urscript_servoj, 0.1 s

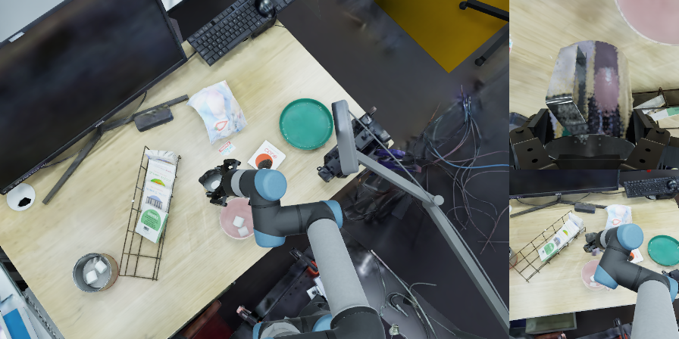R joints -220 -86 130 -151 -57 120, 530 -100 143, 54 25 -80, -42 91 0, 70. Camera 284 3 1372, 14 -17 -98, -74 -67 1
servoj([-3.8452, -1.5079, 2.2664, -2.6315, -1.0027, 2.0947])
rq_move(45)

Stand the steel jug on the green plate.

servoj([-3.9153, -1.5217, 2.3047, -2.7767, -1.0643, 2.2950])
rq_move(165)
